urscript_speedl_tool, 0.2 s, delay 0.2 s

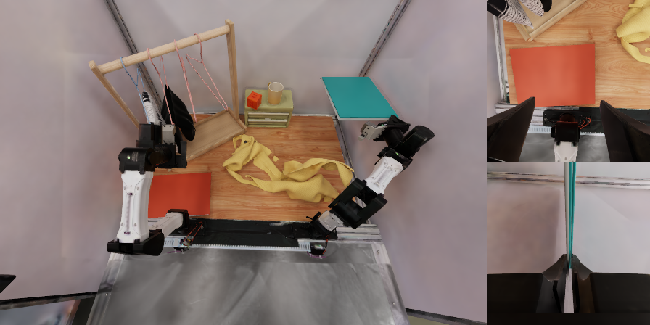R 591 581 550, 2 11 99, 0 -99 11, 7. L -282 655 393, 1 80 60, 100 0 -3, 87. Camera 954, -1 86 51, 100 1 0

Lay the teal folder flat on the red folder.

speedl(in_tool([0.162, 0.074, -0.039, 0.06, 0.25, 0.03]), a=5) # right
rq_move(255) # right
speedl(in_tool([0.000, 0.000, 0.000, 0.00, 0.00, 0.00]), a=5) # left
rq_move(0) # left
